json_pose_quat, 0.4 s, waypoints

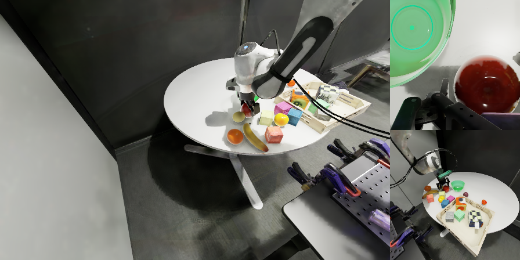R 622 55 33, 10 -28 -95, -99 3 -11, 88. Camera 135 543 568, 66 -25 -71, -43 -90 -9
{"arm": {"position": [0.622, 0.055, 0.033], "rotation": [0.064, 0.682, -0.715, 0.137], "gripper": 0.088}}

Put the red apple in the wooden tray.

{"arm": {"position": [0.623, 0.054, 0.030], "rotation": [0.059, 0.680, -0.718, 0.137], "gripper": 0.036}}
